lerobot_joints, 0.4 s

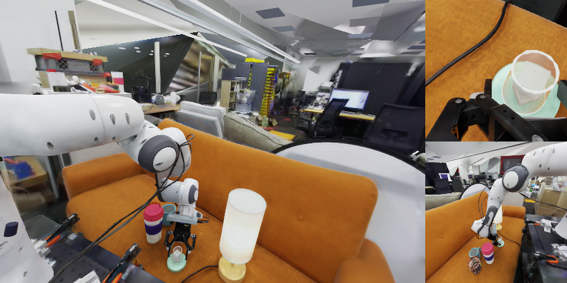R joints -18 90 12 -69 -34 113 -2, 416 -124 43, -67 -19 -71, -26 97 -1, 76. Camera -56 -428 799, 88 33 -34, 38 -92 7
{"j1.pos": -18.2, "j2.pos": 90.1, "j3.pos": 11.6, "j4.pos": -69.1, "j5.pos": -34.0, "j6.pos": 113.1, "j7.pos": -2.5, "grip.pos": 86}

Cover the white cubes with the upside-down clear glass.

{"j1.pos": -19.2, "j2.pos": 83.4, "j3.pos": 12.5, "j4.pos": -76.1, "j5.pos": -34.0, "j6.pos": 112.8, "j7.pos": -1.2, "grip.pos": 86}
